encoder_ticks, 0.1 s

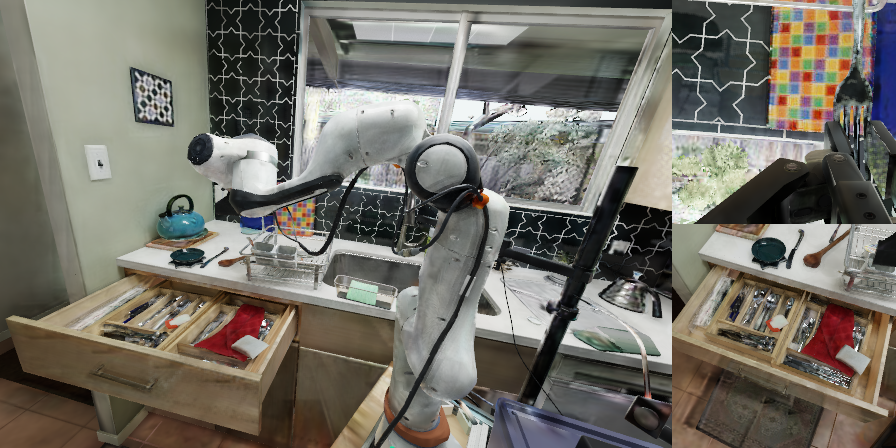R joints 35 -9 -18 -113 -70 107 95, 614 -42 349, 45 -78 -44, 84 53 -8, 17. Camera -86 472 529, 57 -77 -29, -78 -61 10
2447,1951,1847,765,1251,3265,3124,17

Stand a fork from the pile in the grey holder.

2436,1927,1847,710,1173,3307,3172,0
